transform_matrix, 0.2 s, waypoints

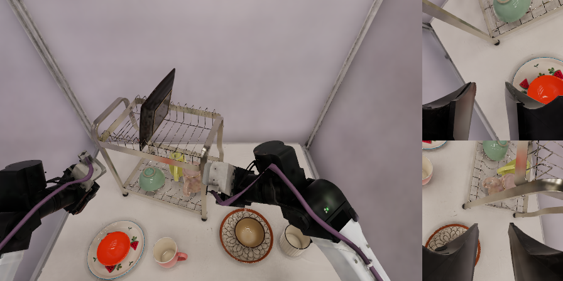R 238 -79 405, 41 76 -51, 87 -14 48, 33. L 269 301 337, 77 -23 -59, -53 -74 -41, 32. Camera -51 -56 877, 69 1 -72, 1 -100 0
right matrix: -0.288 0.867 0.406 0.238 0.636 -0.143 0.759 -0.079 0.716 0.476 -0.510 0.405; gripper: 0.033
left matrix: 0.347 -0.530 0.774 0.269 -0.632 -0.742 -0.225 0.301 0.693 -0.411 -0.592 0.337; gripper: 0.032

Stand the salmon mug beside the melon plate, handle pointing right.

left matrix: 0.490 -0.506 0.710 0.257 -0.573 -0.801 -0.175 0.270 0.657 -0.321 -0.682 0.292; gripper: 0.033
